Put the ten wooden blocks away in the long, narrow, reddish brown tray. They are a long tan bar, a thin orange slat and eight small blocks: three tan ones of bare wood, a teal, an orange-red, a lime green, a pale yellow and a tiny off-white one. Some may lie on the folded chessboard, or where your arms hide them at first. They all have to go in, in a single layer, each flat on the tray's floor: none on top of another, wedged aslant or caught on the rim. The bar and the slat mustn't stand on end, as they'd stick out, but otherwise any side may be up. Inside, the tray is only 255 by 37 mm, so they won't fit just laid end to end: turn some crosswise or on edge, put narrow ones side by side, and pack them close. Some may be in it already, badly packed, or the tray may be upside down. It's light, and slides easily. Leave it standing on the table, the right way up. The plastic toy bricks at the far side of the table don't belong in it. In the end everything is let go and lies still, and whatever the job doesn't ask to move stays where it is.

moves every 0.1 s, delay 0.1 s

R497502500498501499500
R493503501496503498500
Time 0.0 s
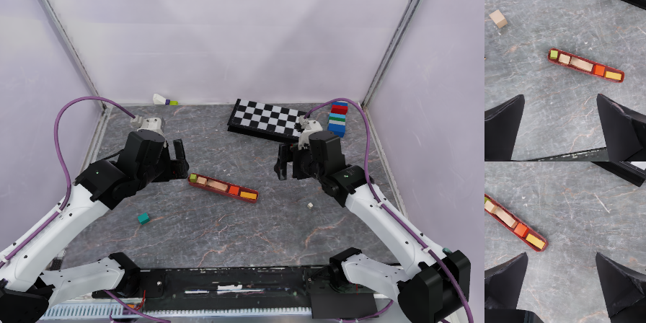C555 R537676372459555573591525532084 L452662358511559580599484498084

R484508502490506496487
R477508504486510494487
R471505507484513494480
R472506508483517493489
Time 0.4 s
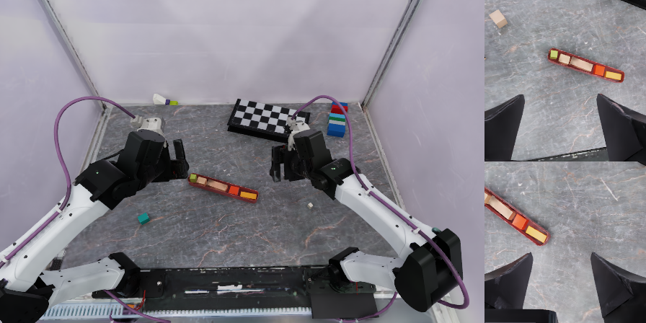C555 R532682372464566566593523528070 L452662358511559580599484498084

R475511506481519493482
R476515503479519493489
R476518501478519494482
R475520500478518494489
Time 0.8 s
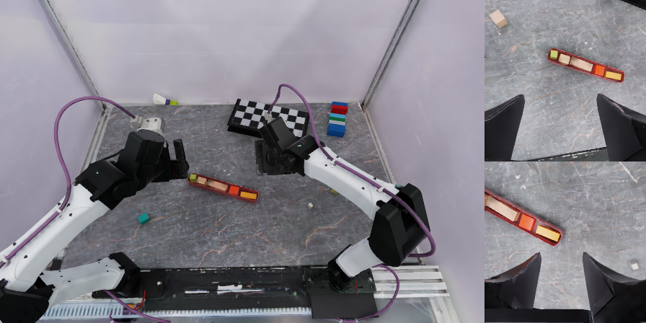C555 R520689374479583552598519509048 L452662358511559580599484498084

R473522499477517495487
R472523497477517495494
R472525495476516497495
R470526493475515499500
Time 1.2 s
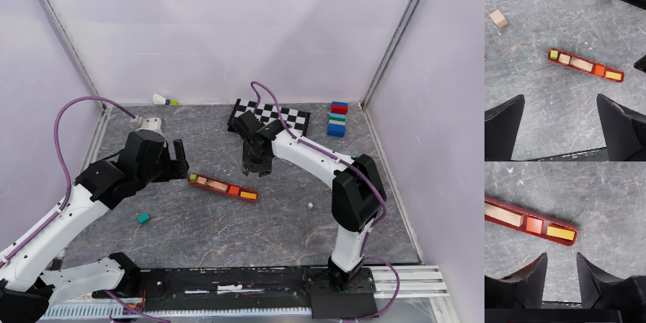C555 R511697377489592536599515493036 L452662358511559580599484498084

R480516491481511499500
R481515490482510500500
R483512490484508501500
R481511493485508501500
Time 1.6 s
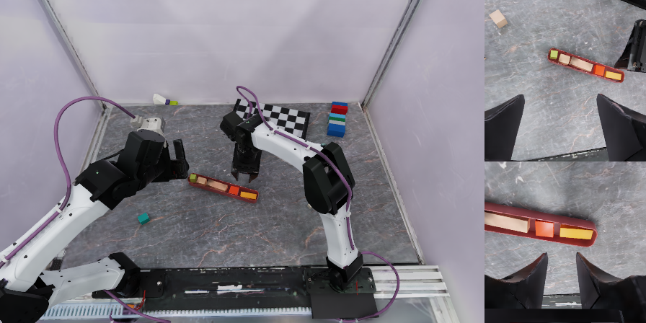C555 R504706376493598517597511479035 L452662358511559580599484498084

R485510493488506501500
R489509492489505500500
R492506492491504500500
R492503495493504500500
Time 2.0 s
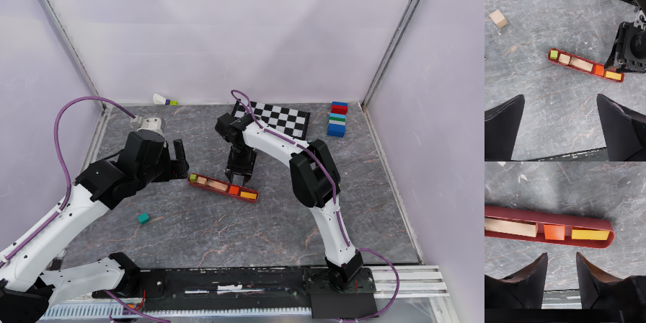C555 R500712376492599507596510474035 L452662358511559580599484498084

R494504496494503500500
R495504495495503499500
R495503496495503499500
R496502497496502499500
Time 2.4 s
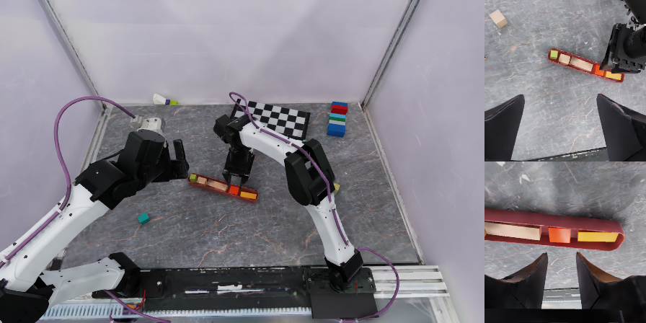C555 R498715375492600503595509472035 L452662358511559580599484498084

R497503497497502499500
R499501496
R500498497
R500498497
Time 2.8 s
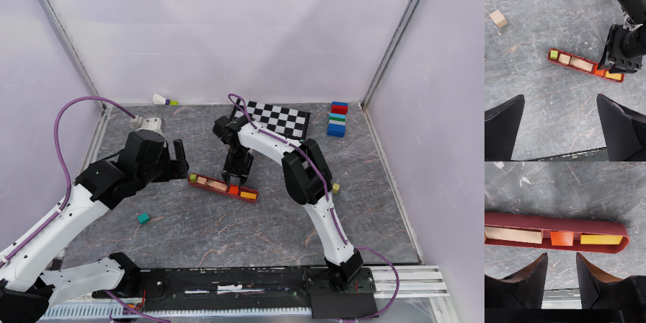C555 R497716375492600502595509471035 L452662358511559580599484498084

R500498497
R500498497
R500498497
R500498497
R500498497
R499498498
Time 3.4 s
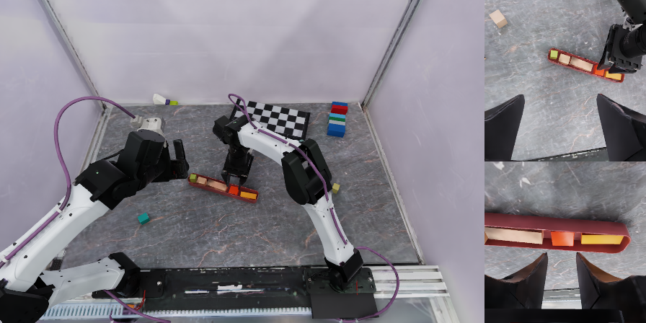C555 R497716376492600502595508470035 L452662358511559580599484498084

R499498498
hold
hold
hold
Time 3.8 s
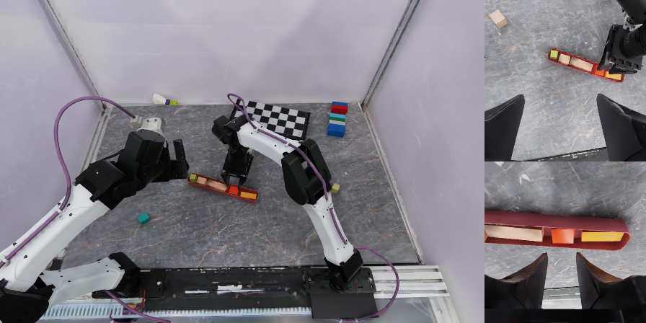C555 R497715375492600501595508469035 L452662358511559580599484498084

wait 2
R500502500
R500503500501500501500
R499505499
R500507497
R500510497
R500511497
R500510499
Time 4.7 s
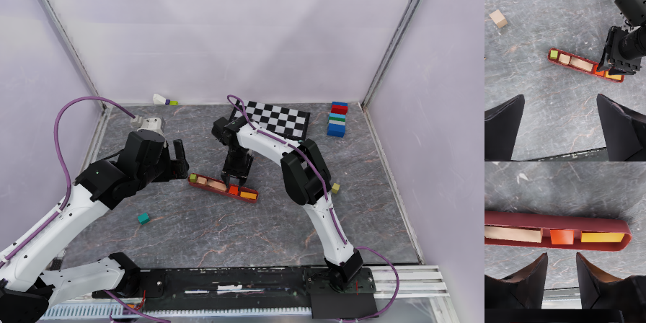C555 R497717374493600501595507470035 L452662358511559580599484498084

R500509500
R500509500
R500510499
R500508499
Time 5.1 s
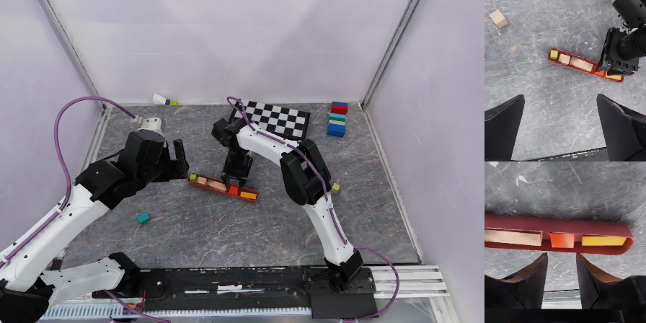C555 R497718374492600501595508470035 L452662358511559580599484498084

R501507499
R501506499
R501506499
R501506498
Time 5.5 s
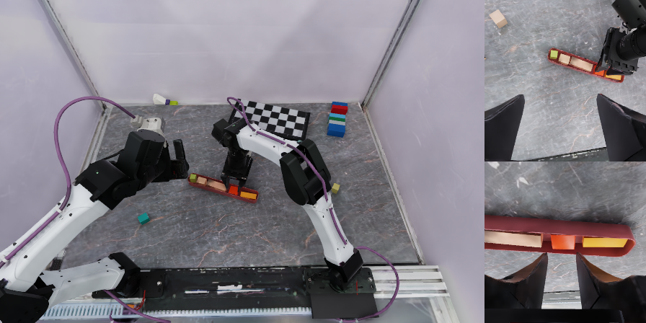C555 R497719374492600501595508470035 L452662358511559580599484498084

R501505499
R500502500
hold
hold
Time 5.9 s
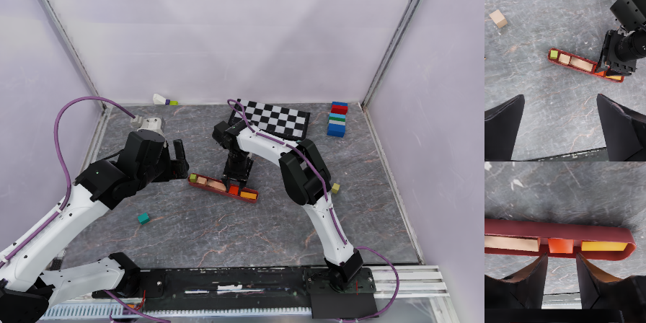C555 R497720374492600501595508470035 L452662358511559580599484498084

hold
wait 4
R501500499
R501501499
R501503499
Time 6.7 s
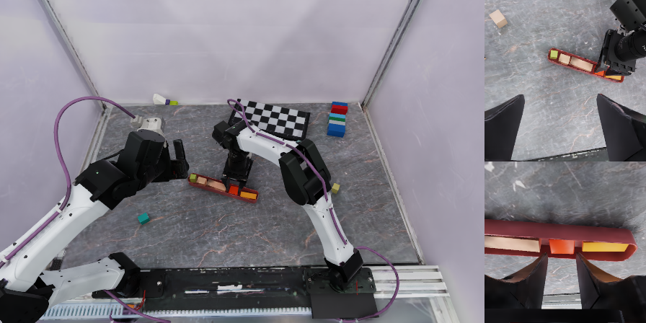C555 R497721374492600501595508470035 L452662358511559580599484498084

R500503500500499500500
R500503500
R500504500499500500500
R500506500
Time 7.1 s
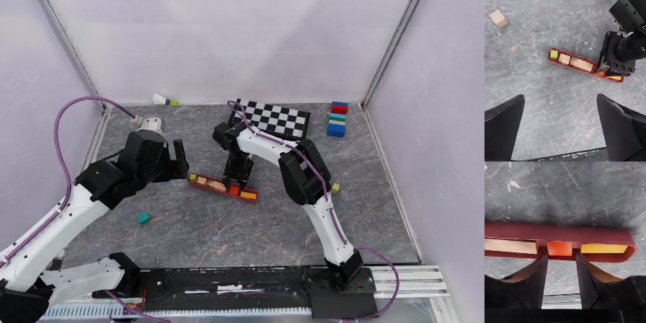C555 R497722374493600501595507470035 L452662358511559580599484498084

R500506500
R501507499499499499500
R501508499
R501508499
R501508499
R501507499
R501507499
R501507499
R501507499
R501507499
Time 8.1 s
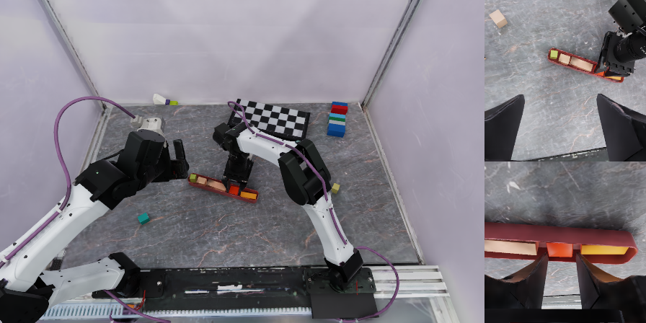C555 R497722374492600500595507470035 L452662358511559580599484498084

R501505499
R501503500
hold
hold
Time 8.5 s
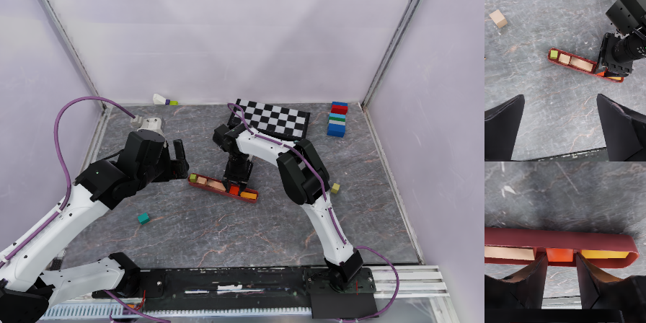C555 R497724373493600499595506469035 L452662358511559580599484498084

hold
R500499500500500499484
R500499500500500499484
R500499500500500500488
R500499500500500500490
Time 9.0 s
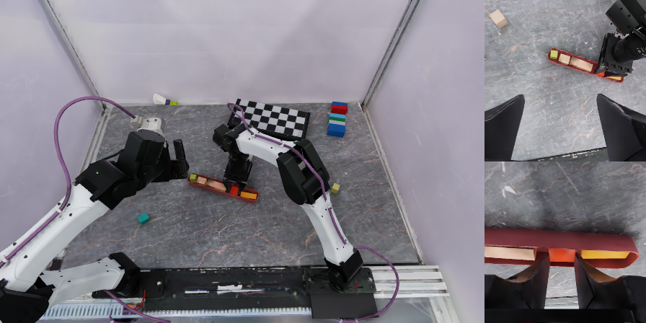C555 R497724373493600500595506469029 L452662358511559580599484498084

R501499500500500500490
R500499500500500500490
R500495501 L501502501499503500500
R499491502501500501490 L503503501498505501500
R498482503503500503490 L505505501497508502500
R496473506505500505490 L505507503496510502500
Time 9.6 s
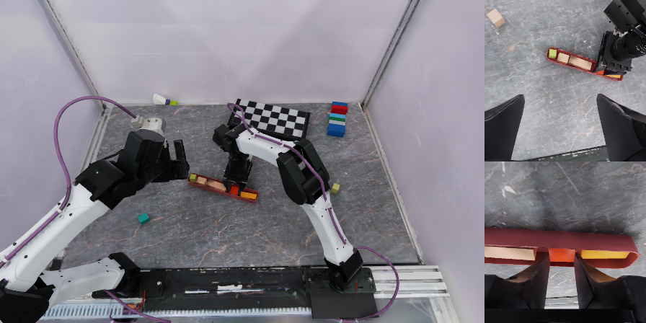C555 R497724373493600500595506469029 L452663358513560579599484495084

R494466507507500506490 L507508504495513503492
R494458507509500507490 L508508504495515503492
R494455508509500508490 L511508504495518503490
R495456508509499507490 L513507504495520503495
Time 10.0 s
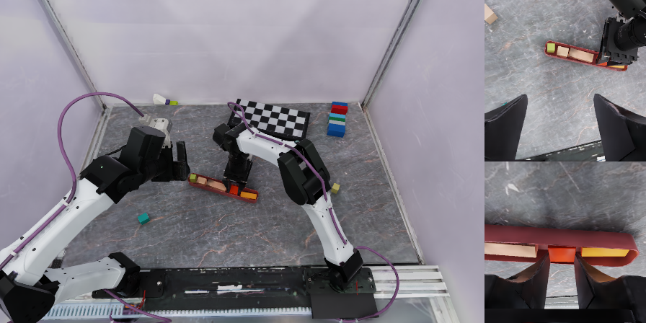C555 R497721374491600502595509470029 L453668359519567572598487486076

R499460509511496506490 L514505504495521503492
R503464510513494504490 L514504505495522503495
R508466514518489502490 L515501505496523502492
R512468518521486501490 L514500505497523502495
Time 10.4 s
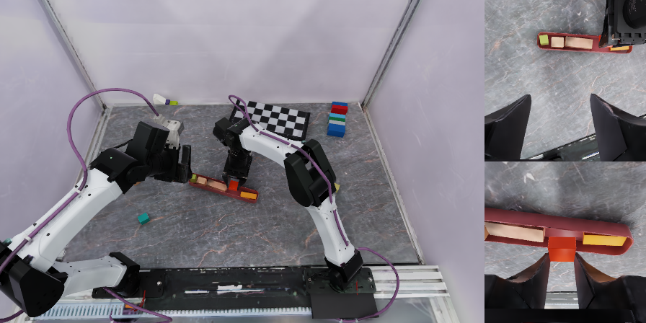C555 R497715375489599507596513474029 L455672361527573563595489472068

R514472521524483500490 L514501505497523503492
R513475524526481500490 L513502504497522503500
R514477527527481501490 L513502505497522504493
R512477529528480502490 L512503504497522504500
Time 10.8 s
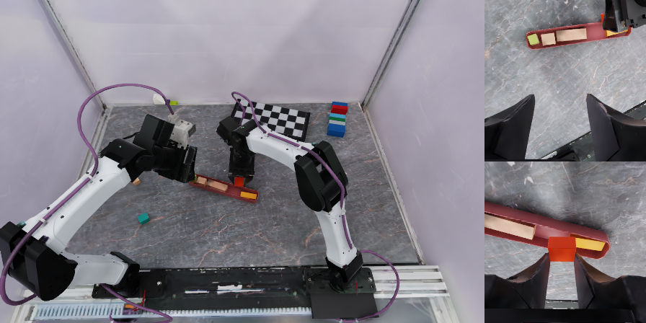C555 R502712377489598519599513491029 L459676363534578552589491455059

R511476532529480504490 L512503504497522504493
R511476534530481505490 L511504504497522504495
R511475536531481506490 L510504504497522504492
R511475538531482507490 L510504504498522504495
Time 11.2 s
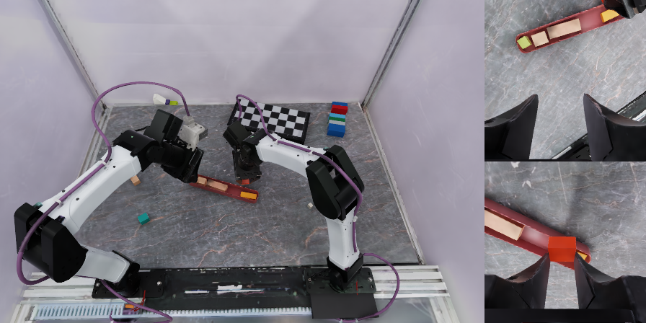C555 R506712379483593533598512514029 L462680365538583540579493439051

R511474540532482509490 L511505504498522504493
R509473540532482511490 L511505504498521505495
R508472539532481512490 L511506503498522505493
R505470539531480514490 L512506503498522505495
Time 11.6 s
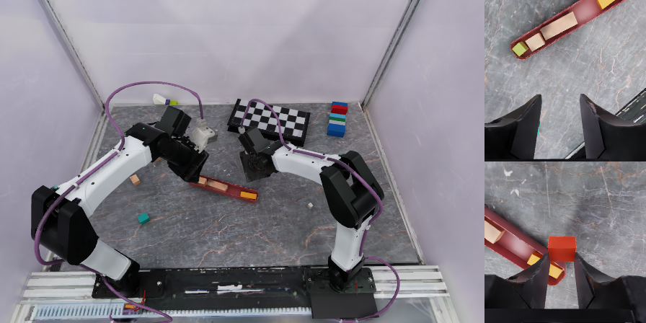C555 R512713384474585546594511533029 L464684368539587529568495426042

R503469538531479515490 L512507501498522505493
R502468537531479516490 L514507500498523505500
R501468536531478517490 L514507500498523506494
R501467534532478518490 L513507500498523506500
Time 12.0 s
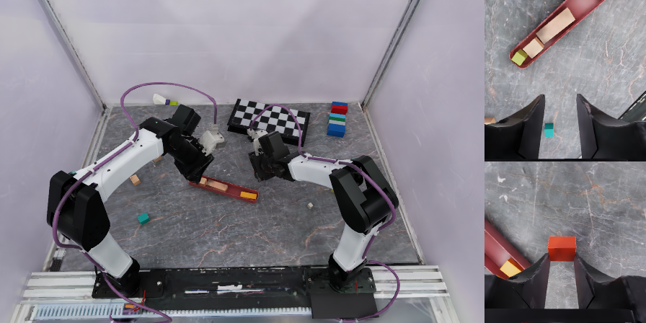C555 R518714390457572555585511552029 L467689370536591518551497414034

R501465534532478520490 L513510501498524507500
R501464532532477520490 L513512501499526508500
R501464531531477521490 L513514501499527509500
R501469529530476520490 L512516502500528510500
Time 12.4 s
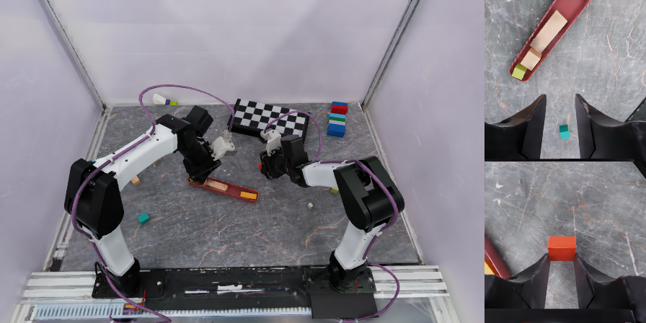C555 R522713395441557558575512565029 L471693372533594509535497406032

R503478524527476520490 L511516503501529511500
R504481520526475520490 L510516504502529511500
R505480517526476521490 L509517505502529512500
R505478515526476521490 L509517505503529512500
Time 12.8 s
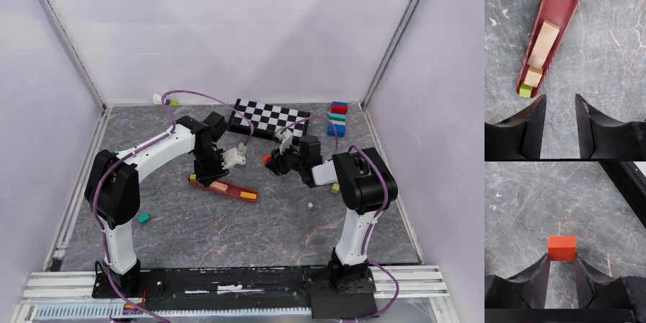C555 R526715402424537553562514578029 L476700373525597501509499400032

R502478512524479518490 L508517506503528511500
R500475511522482514490 L507515505504525510500
R498471511520486511490 L505511504503521508500
R497469511518490508490 L504508505503516506500
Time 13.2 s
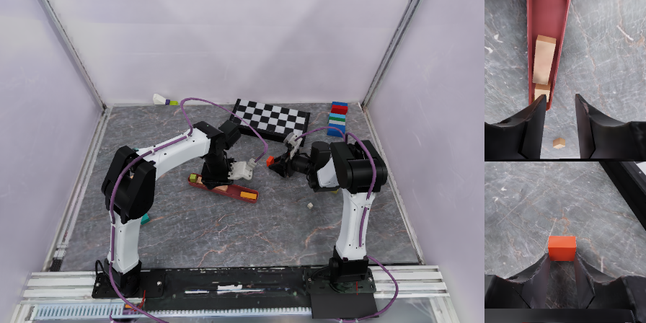C555 R528719404412519543546513588029 L480708374513599498482500402032

R499473509514493506490 L505506505503513504500
R501477508511495504490 L505505505502510503500
R502480508509497503490 L506505504502509503500
R503482508508498503490 L505505503501507502500
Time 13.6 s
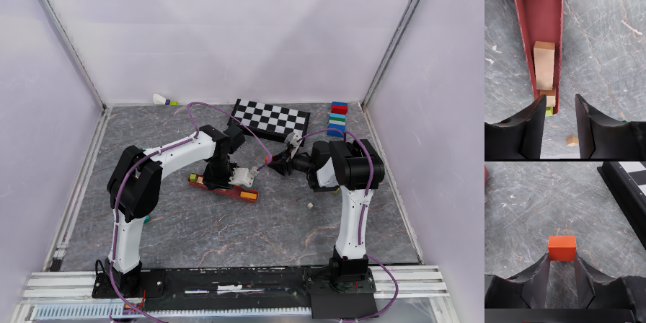C555 R527717404409514540541510590029 L481710375510600498474501404032

R503483508508498503490 L505505503501506502500
R503484508507498503490 L505505502501504501500
R504483508507499503490 L504503502501503501500
R504482508507499502490 L504502500
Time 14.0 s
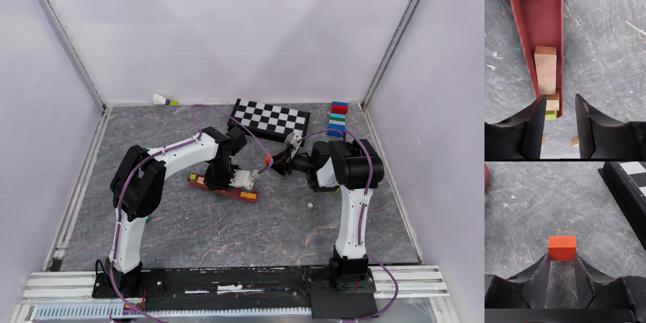C555 R527717404409513539541510591029 L482712375508600499470501405032

R504482509507499502490 L502501499
R503484508507499502490 L502501499
R501487505505499501490 L501501498
R500492501503499501490 L501501498
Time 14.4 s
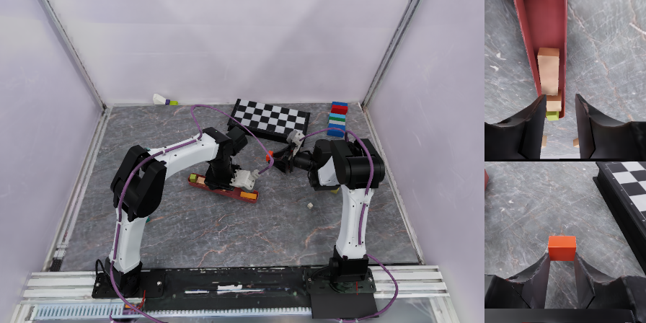C555 R528713406409509540540505591029 L482712376508600500470502405032

R499497499 L501501498
R500498500
hold
L500498500
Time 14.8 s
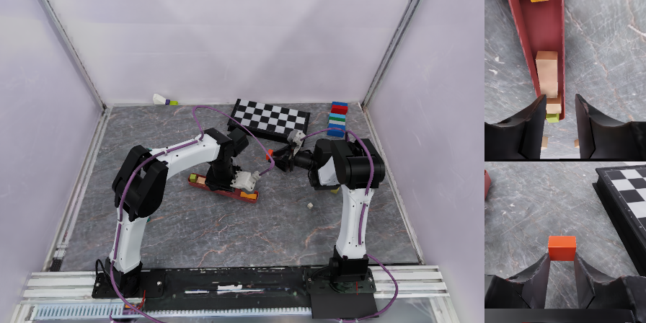C555 R528712406408508539539505592029 L482713375508600499468502405032

L500497501
L500498501
hold
hold
hold
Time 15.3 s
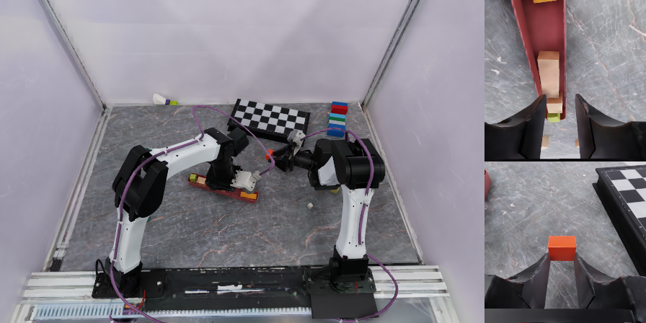C555 R528712406408508539539505592029 L483713376508600499468502405032

R500502500 L500500500
R500504500 L501501501
R500507500 L501503501
R500510500 L502505501
R500510500 L501505501
R500514500 L502505502
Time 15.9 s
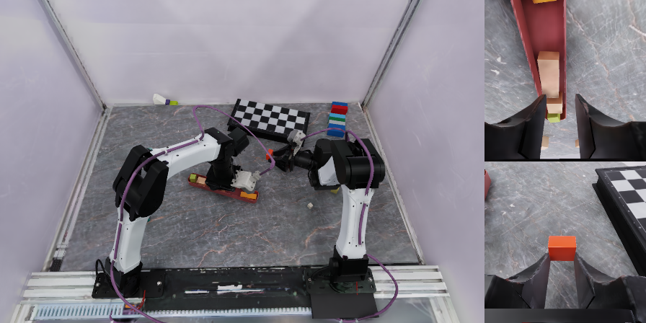C555 R528712406408508539539504592029 L483713376508600499468501405032

R500516500 L502505502
R500515500 L503504502
R500515501 L503505502
R500514501 L502506502
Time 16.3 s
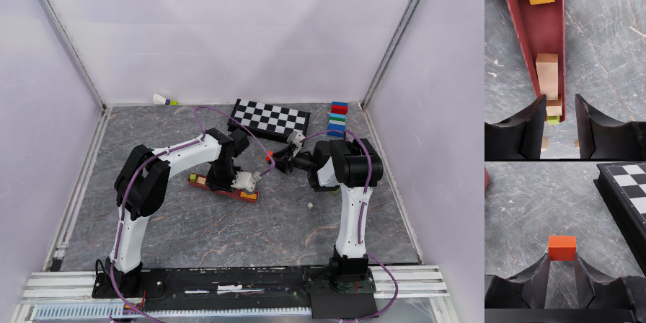C555 R528715405408508539539505592029 L483714376507600498468500405032

R500513501 L502505502
R500513500 L502506502
R500512501 L502507502
R500511501 L502509502
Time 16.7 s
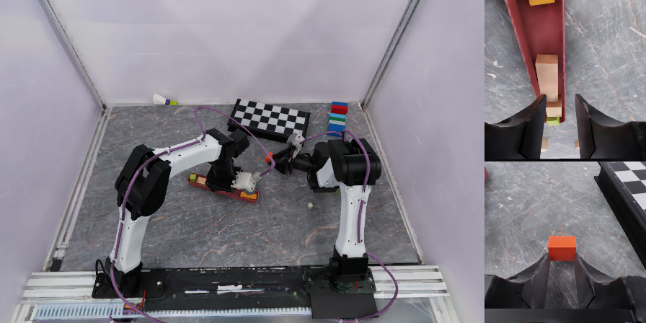C555 R528717405408508539539505592029 L483715376507600498468500405032

R500511501 L502510502
R500509500 L501511501
R500508500 L500511500
R500508500 L499511499
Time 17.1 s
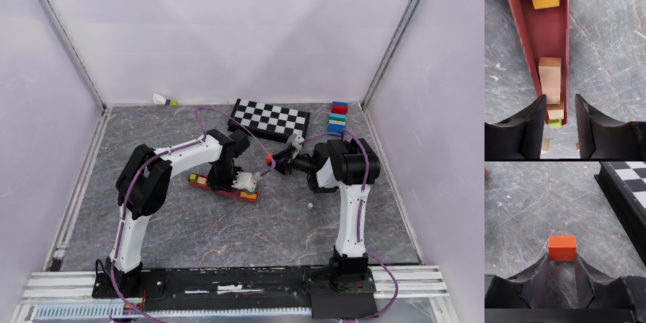C555 R528718406408508539539505592029 L483715376507600499468501405032

R500508500 L499512499
R500507500 L498513498
R500504500 L497513497
R500501501 L497512496
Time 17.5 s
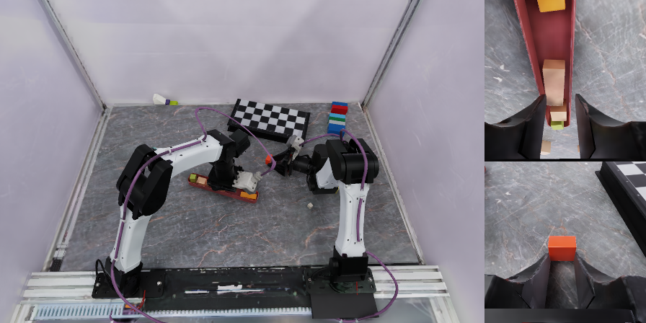C555 R528720405408508539539505592029 L484716377508600500468502405032

L496511496
L496510496
L497509496
L499505499
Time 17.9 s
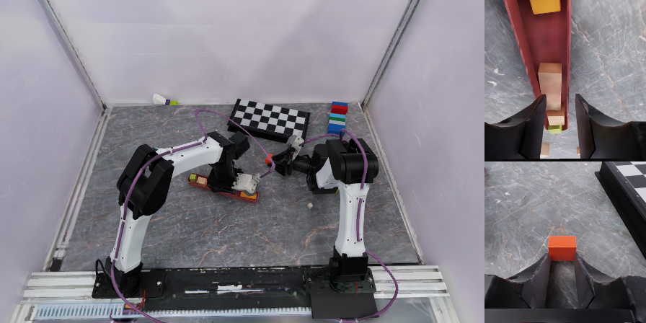C555 R528719406408508539539505592029 L483718376507600499468501405032

L499503499
R500500500 L500500500
hold
L500499500
L500498500
hold
hold
L500499500
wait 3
L500500500500500500492
L500501500500500500492
L500501499500500500493
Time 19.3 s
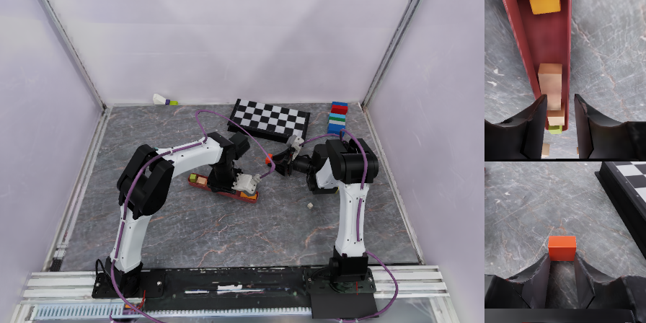C555 R528719406408508539539505592029 L483718377507600500468502405027

hold
L500501498
L500501498
L499503497499500500495
L500504497499500500495
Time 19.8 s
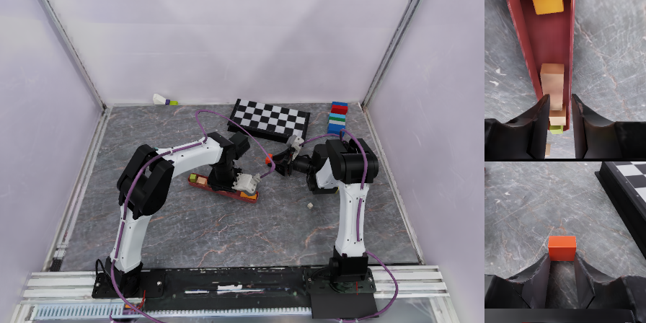C555 R528719406408508539539505592029 L484718377508600500468503405022

L500504497
L499504498
L500504498
L500504498
L500506498499500500494
L500507498499500500494
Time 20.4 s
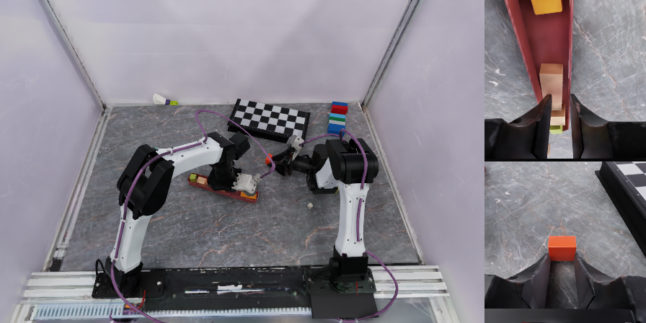C555 R528720406408508539539505592029 L483718377507600500468502405019

L500507498499500500495
L500506499
L500506499
L500506499
L500506499499500500495
L500505499499500500495
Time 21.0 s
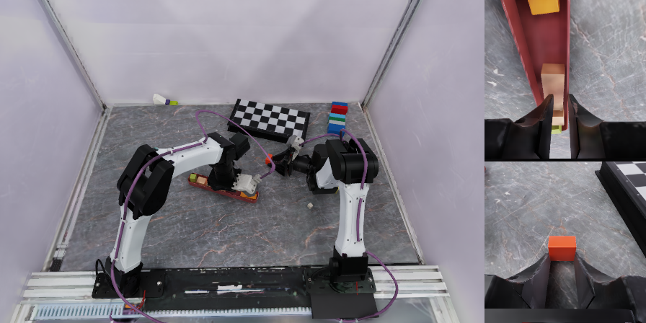C555 R528720406408508539539505592029 L483718376507600500468502405015

L500505499500500500495
L501505500
L501505501
L501505501
L501503501
L501503501
L501503501
L501503501
